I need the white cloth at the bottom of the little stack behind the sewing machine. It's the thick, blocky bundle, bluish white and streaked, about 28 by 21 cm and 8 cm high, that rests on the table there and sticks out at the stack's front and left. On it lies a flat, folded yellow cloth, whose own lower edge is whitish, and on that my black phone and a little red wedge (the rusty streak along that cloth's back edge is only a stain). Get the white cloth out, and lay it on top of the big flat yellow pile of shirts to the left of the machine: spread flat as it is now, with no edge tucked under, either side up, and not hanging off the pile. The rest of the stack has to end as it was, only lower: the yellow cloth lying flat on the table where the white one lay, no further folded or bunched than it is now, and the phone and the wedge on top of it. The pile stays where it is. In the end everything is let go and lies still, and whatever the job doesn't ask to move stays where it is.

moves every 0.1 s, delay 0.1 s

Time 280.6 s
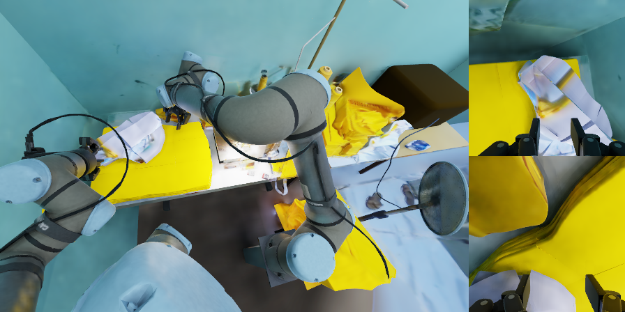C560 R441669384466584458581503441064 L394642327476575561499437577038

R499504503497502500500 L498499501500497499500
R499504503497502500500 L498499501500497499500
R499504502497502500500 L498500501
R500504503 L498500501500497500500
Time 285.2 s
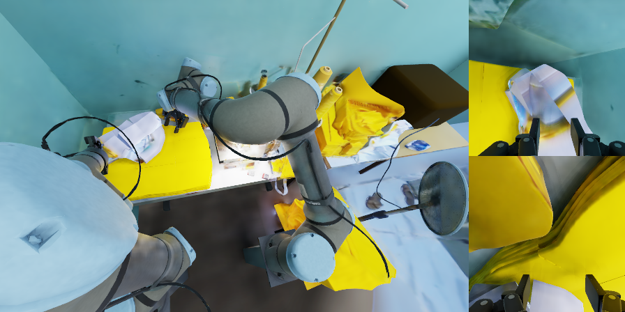C560 R438674382465582454580500439064 L389650336461567563484427567038

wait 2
R498502499500499500500 L500501501
R496503497 L500502501
R496504496 L499502502
R497505497500499499500 L499501502
R498505497 L499501502
R497504497 L499501502
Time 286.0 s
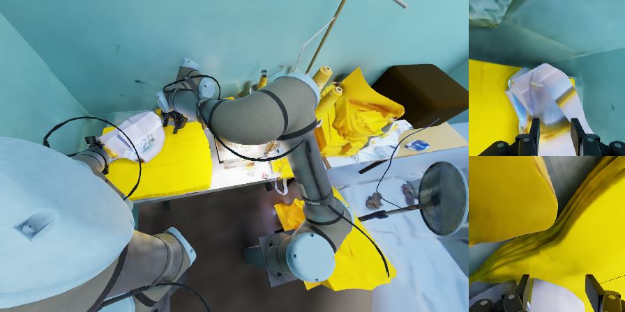C560 R437674381466582454580500441064 L389651337461567563484427567038

R498504496 L499502502
R498503497 L499501502
R499503497 L499501501
R498502497 L499501502
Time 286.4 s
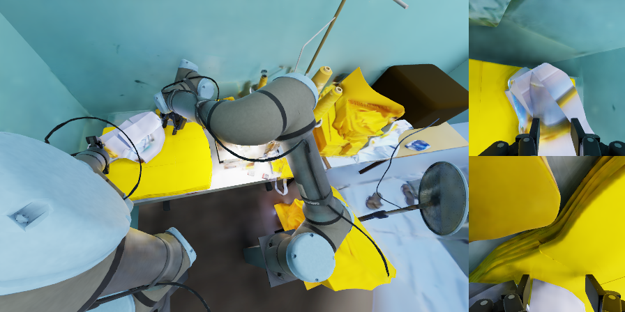C560 R436675380466582454581500441064 L389651337461567563484427567038

R498502497 L499501502
R498500497 L499501502
R498500498
R499500498
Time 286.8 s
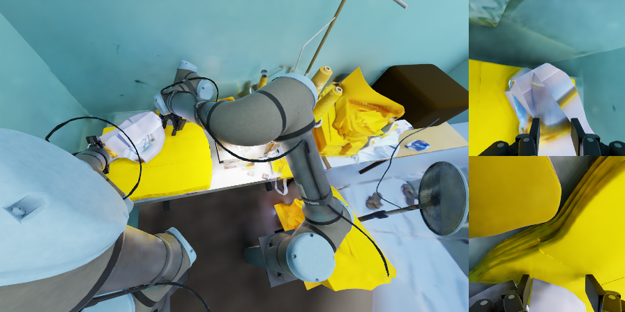C560 R435675379466582454581500441064 L389652338461567563484427567038

L500501501
L499502502
L499502502
L499501502
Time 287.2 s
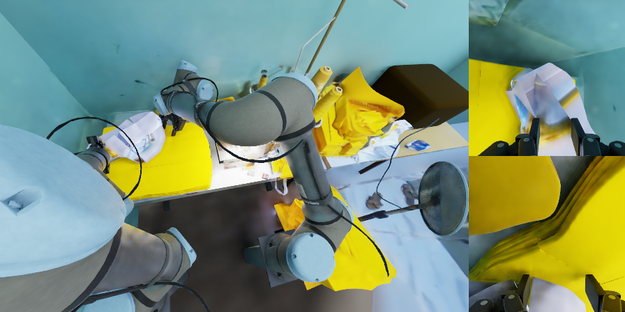C560 R435675378466582454581500441064 L388653338461567563484427567038

L499501502
L499502502
L499502502
L500502502
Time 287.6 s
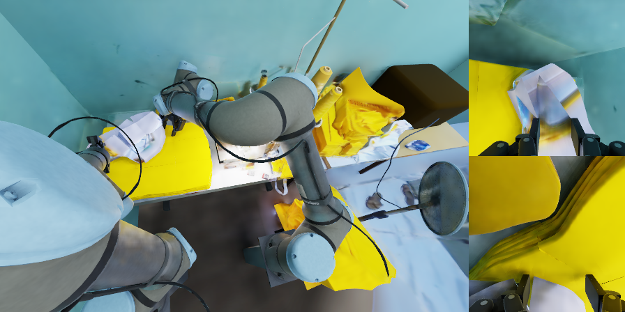C560 R435675378466582454581500441064 L388653338461567563484427567038

hold
hold
L499499500501500500462
L499499500501500500462
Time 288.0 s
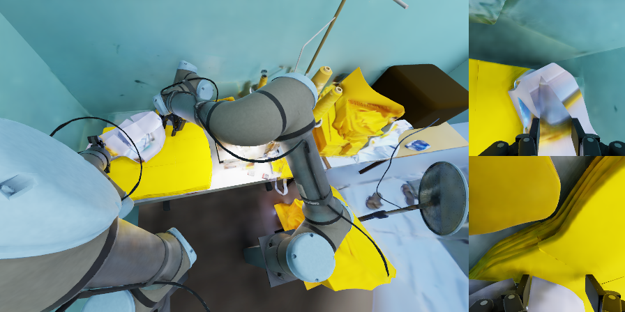C560 R435675378466582454581500441064 L388653339461567563484427567036

L500500500501500500464
L501502499500500499479
L500501499500500499490
L500500500500500500490
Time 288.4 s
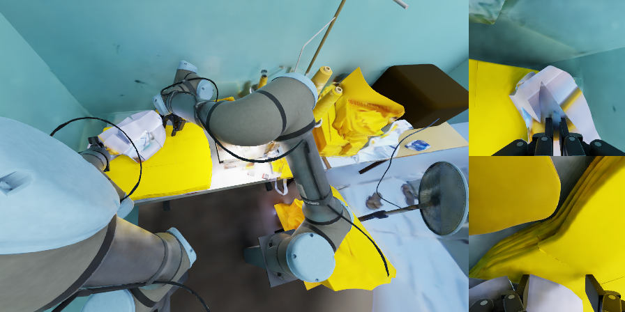C560 R435675378466582454581500441064 L388654339461567564484427566009

L500499500500500500490
hold
hold
hold
